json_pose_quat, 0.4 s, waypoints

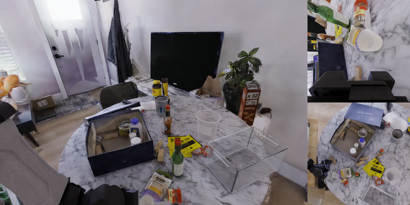R 279 -92 33, 74 16 -65, -55 -42 -72, 20. Camera 131 -427 554, 67 58 -45, 63 -78 -6
{"arm": {"position": [0.279, -0.092, 0.033], "rotation": [0.282, -0.784, 0.461, -0.305], "gripper": 0.020}}

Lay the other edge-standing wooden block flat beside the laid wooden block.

{"arm": {"position": [0.419, -0.107, 0.127], "rotation": [0.209, -0.891, 0.278, -0.292], "gripper": 0.021}}
